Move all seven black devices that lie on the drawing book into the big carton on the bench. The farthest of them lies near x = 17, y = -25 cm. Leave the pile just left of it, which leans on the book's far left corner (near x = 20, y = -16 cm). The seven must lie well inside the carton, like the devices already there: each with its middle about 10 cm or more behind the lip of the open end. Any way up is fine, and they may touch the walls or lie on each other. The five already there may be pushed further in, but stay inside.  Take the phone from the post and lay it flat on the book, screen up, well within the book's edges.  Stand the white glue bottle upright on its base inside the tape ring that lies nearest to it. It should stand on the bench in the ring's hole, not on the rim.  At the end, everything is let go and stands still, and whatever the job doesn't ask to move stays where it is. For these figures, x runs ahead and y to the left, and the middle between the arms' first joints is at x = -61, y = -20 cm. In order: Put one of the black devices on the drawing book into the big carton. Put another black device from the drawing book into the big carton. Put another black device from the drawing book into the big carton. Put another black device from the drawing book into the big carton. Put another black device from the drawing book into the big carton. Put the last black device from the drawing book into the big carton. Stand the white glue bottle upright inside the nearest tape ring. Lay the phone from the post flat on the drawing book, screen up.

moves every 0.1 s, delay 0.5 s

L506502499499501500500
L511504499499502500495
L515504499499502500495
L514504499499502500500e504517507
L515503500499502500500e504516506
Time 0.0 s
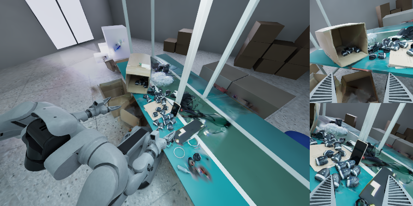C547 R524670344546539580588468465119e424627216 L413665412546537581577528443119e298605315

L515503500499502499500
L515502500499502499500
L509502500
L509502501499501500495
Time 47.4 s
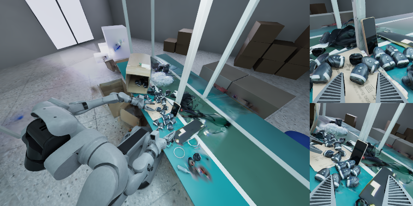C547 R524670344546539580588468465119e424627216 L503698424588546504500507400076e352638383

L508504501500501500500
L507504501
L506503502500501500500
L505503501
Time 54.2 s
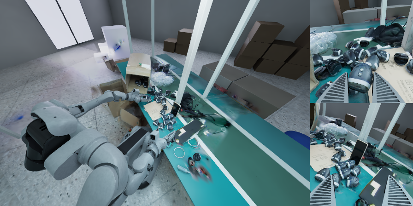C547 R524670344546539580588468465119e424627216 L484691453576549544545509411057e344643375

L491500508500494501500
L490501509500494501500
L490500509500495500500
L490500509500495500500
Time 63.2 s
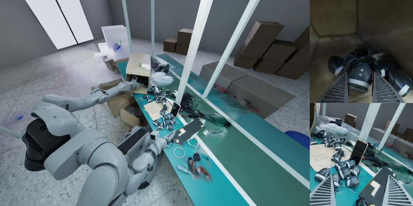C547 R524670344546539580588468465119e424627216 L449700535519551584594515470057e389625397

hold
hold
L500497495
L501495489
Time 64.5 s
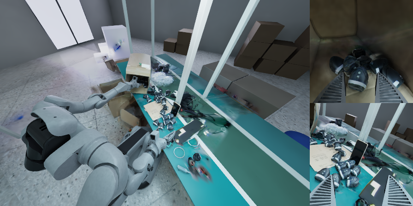C547 R524670344546539580588468465119e424627216 L450696529519550584594516470072e382634392

L497500485
L498500484500501500500
L499500484
L498500484499501500500
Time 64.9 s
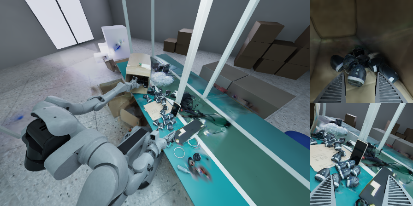C547 R524670344546539580588468465119e424627216 L451694524519550584594516470072e378638389

L498501488
L498501489499501500500
L499501487499502500500
L499501485
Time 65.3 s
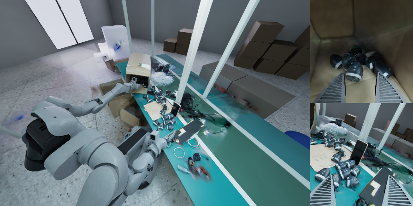C547 R524670344546539580588468465119e424627216 L451693519520550584593516468072e375642386

L498502484500502500500
L499502484
L498502484499502500500
L499501484
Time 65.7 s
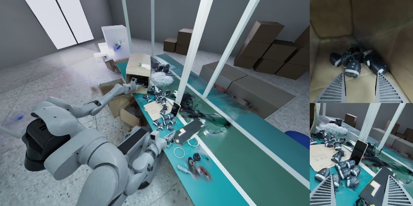C547 R524670344546539580588468465119e424627216 L451692514522550583593515466072e371644384

L498502488499502500500
L499502488
L499501486499502500500
L501501484499502500500
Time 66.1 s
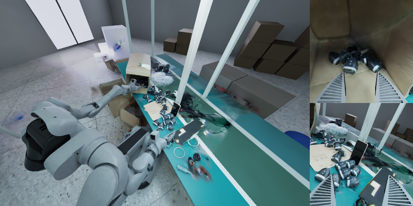C547 R524670344546539580588468465119e424627216 L452691508525550583592515464072e368647381

L499502485500502501500
L499502484500502501500
L499502484499502500500
L500501484499502500500
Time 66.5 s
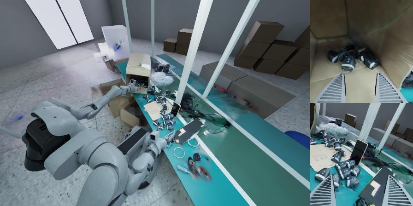C547 R524670344546539580588468465119e424627216 L452690503527550582591515461072e365649378

L499501489
L500502489499502500500
L502502487
L503502484499502500500
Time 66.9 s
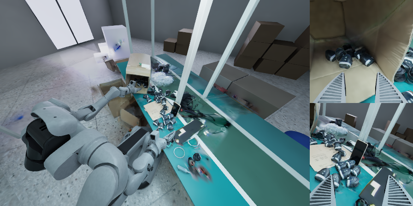C547 R524670344546539580588468465119e424627216 L453689497529550581590515458072e362650376

L504502484
L503502484499502500500
L503501484
L503501485499502500500
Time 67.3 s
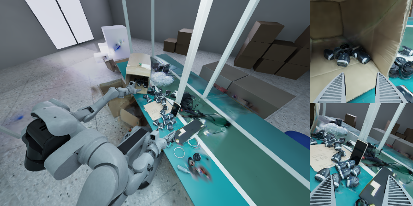C547 R524670344546539580588468465119e424627216 L453689493531550581588515456072e360651373

L502502489
L503503489499502500500
L504502487
L506502485499502500500
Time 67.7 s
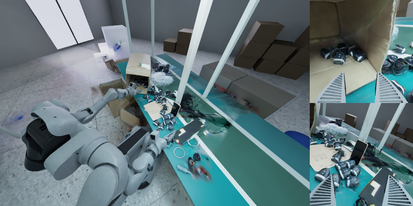C547 R524670344546539580588468465119e424627216 L455688487534551579587515454072e359653371

L507503484
L507503485499502499500
L508503484
L508503484499502499500
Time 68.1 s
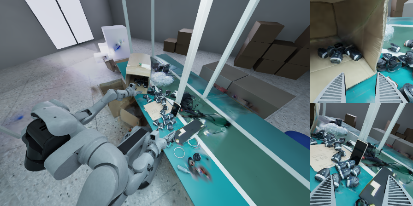C547 R524670344546539580588468465119e424627216 L457688482536551579586515452072e358654369

L506502488
L506503489
L509503487498501500500
L510503486
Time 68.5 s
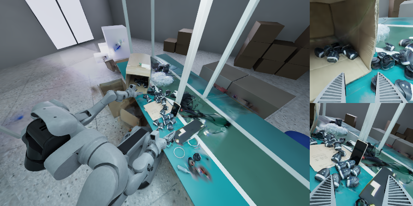C547 R524670344546539580588468465119e424627216 L459688477537551578585514450072e357655367

L510502486499502500500
L510502486
L509503487499501499500
L509503487499501499500
